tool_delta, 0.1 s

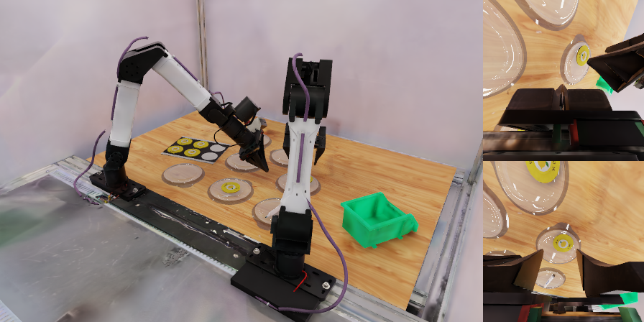R 194 545 995, 8 94 34, 98 -1 -20, 75. L 76 568 985, 69 72 8, 69 -63 -35, 0. Camera 621, 0 49 87, 100 0 0

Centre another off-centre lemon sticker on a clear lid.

R483499525501493500500 L504507503497499501500
